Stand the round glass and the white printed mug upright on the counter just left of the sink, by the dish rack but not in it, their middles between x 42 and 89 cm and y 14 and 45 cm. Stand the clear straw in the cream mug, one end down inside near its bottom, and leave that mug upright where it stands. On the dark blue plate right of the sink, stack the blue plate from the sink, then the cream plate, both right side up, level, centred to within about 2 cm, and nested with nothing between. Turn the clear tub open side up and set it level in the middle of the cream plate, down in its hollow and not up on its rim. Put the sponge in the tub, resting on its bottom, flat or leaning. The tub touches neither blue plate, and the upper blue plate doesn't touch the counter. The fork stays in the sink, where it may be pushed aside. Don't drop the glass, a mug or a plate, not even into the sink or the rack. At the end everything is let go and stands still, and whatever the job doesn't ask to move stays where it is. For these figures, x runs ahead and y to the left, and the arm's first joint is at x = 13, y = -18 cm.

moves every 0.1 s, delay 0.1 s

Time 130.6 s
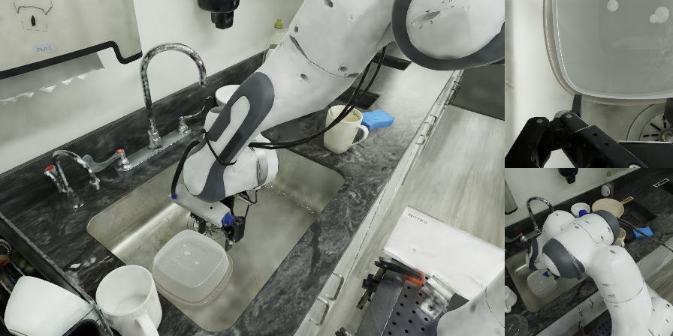C540 R487664373490598481417503556079e557513342

R484504491493503508500
R485504492493503508500
R487504493494502507500
R489505494496501506500
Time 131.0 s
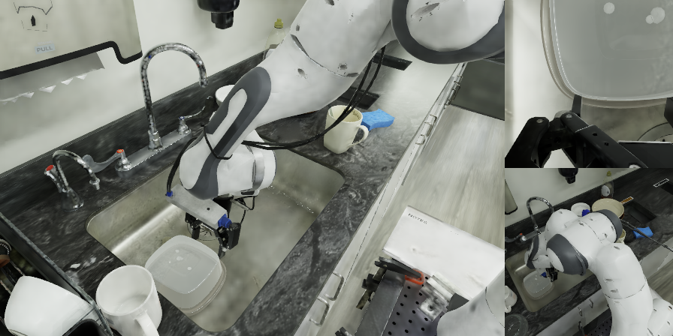C540 R484664369484595474419502558079e558514345

R489505495497501504500
R489505495499501503500
R488504494
R488504492
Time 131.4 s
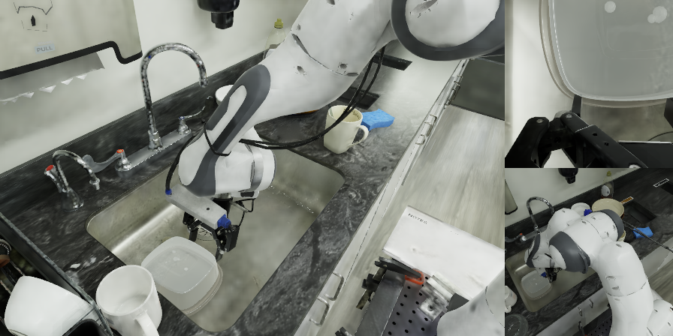C540 R483664367482594472419502558079e559515346

R490504495
R490504495
R490504495
R490504495
R490504495
R490504495
